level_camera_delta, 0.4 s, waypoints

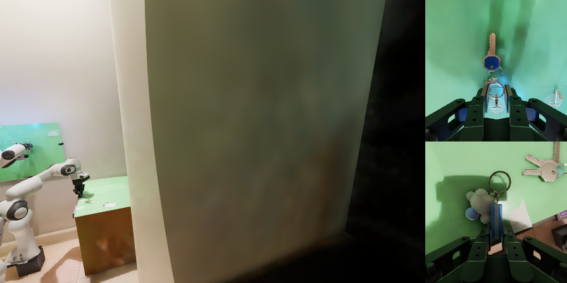R -1119 854 1573, 8 99 -7, 5 -7 -100, 13. L -1599 440 1692, -42 0 91, -91 0 -42, 22. Camera 1476, 0 24 97, 100 0 0

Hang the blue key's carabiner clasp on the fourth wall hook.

R500500500500500500487 L500500501499499500478
